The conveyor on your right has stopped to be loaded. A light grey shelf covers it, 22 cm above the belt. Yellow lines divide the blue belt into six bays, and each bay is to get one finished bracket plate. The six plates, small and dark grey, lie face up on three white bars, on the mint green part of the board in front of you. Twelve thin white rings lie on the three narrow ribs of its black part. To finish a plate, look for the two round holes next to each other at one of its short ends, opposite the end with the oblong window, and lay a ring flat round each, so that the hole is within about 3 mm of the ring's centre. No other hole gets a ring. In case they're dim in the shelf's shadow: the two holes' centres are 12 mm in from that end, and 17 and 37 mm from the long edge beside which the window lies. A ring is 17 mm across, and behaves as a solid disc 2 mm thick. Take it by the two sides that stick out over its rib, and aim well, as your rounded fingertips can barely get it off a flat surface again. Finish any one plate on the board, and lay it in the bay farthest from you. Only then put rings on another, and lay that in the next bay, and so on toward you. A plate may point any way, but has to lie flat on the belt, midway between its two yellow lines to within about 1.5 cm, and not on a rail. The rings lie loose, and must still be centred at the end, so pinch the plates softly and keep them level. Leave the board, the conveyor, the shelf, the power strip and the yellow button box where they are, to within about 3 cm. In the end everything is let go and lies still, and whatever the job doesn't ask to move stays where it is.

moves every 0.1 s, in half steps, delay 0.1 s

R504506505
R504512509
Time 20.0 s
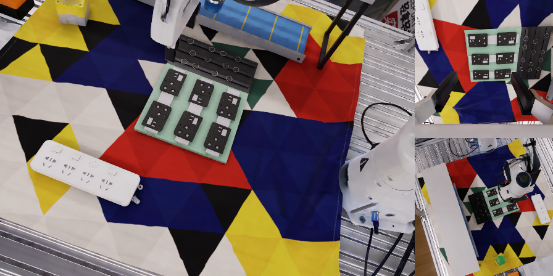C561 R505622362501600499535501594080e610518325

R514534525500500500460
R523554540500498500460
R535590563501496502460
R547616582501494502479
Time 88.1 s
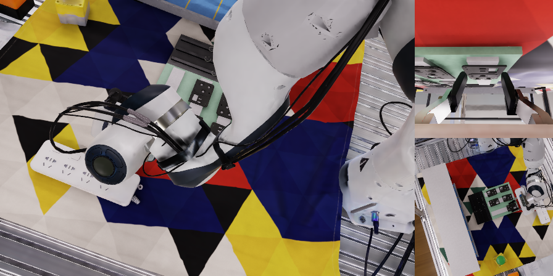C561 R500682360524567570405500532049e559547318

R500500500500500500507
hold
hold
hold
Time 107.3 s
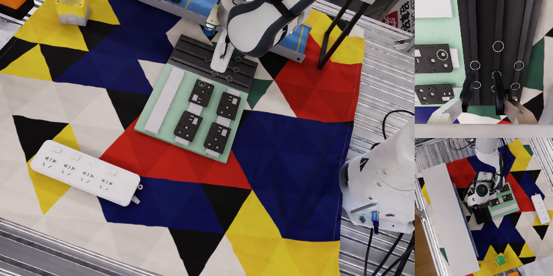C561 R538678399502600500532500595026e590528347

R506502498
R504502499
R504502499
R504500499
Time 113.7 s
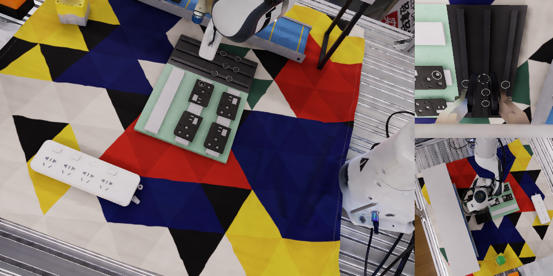C561 R530677405499600500530500595015e587531350

R500490390
R499500393
R499510406
R500518437
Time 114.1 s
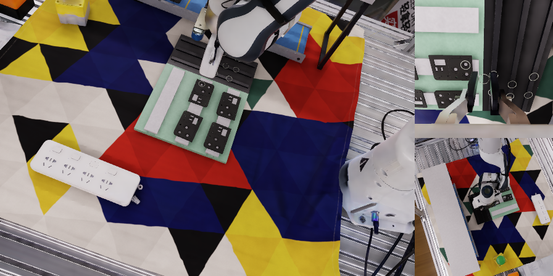C561 R530676390500600498529502596015e589528344

R499524466
R496522488
R493522500
R489518506
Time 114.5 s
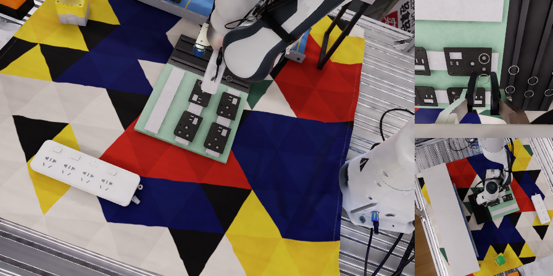C561 R531679383500600499529501596015e588528342

R488516504
R486516505
R486516505
R486516505
R486516505
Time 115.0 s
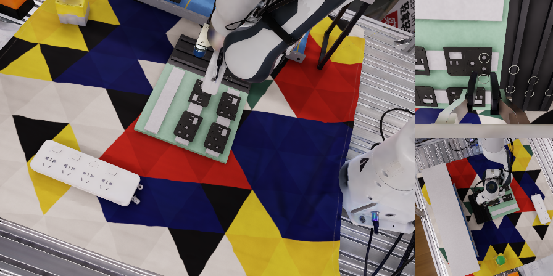C561 R531679383499600499529501596015e588528342

R488516504
R489514506
R490510507
R494504509
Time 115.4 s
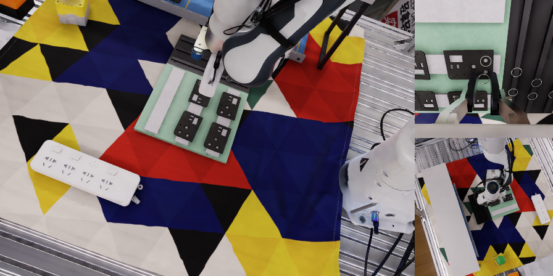C561 R530681382500600500530500595015e587529343

R499500508
R502496506
R505496504
R504496499
